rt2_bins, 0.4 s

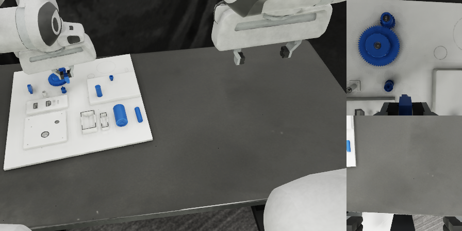R 334 -242 320, 1 -2 -100, 2 -100 2, 78. L 637 199 78, -4 -6 -100, 10 -99 6, 11. Camera -122 5 700, 66 -11 -75, -17 -99 0

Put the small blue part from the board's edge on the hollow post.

0 128 128 128 128 128 128 0 113 156 128 124 130 127 232
